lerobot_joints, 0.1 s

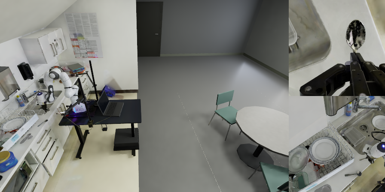R joints -15 12 19 -151 -42 167 -21, 441 63 69, 13 -9 -99, -89 43 -16, 5. Camera -948 1936 1553, -5 -83 -56, -100 6 0
{"j1.pos": -15.2, "j2.pos": 11.6, "j3.pos": 19.4, "j4.pos": -150.6, "j5.pos": -41.8, "j6.pos": 166.7, "j7.pos": -21.4, "grip.pos": 6}

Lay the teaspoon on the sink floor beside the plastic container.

{"j1.pos": -20.7, "j2.pos": 12.7, "j3.pos": 16.9, "j4.pos": -147.0, "j5.pos": -37.2, "j6.pos": 165.5, "j7.pos": -26.6, "grip.pos": 0}
